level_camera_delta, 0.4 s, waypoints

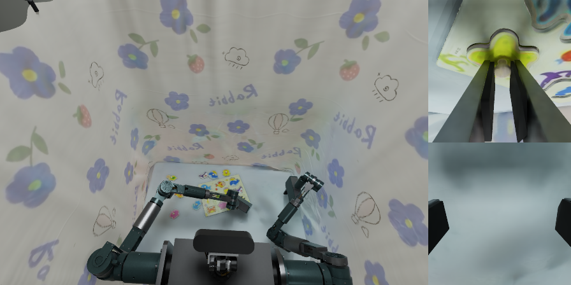R 449 1174 474, -6 100 -4, -4 -4 -100, 80. L 182 1221 498, 35 81 47, -81 1 58, 10. Camera 1251, 0 79 62, 100 0 0

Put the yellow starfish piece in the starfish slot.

R499498501500500500500 L499500498500500500524
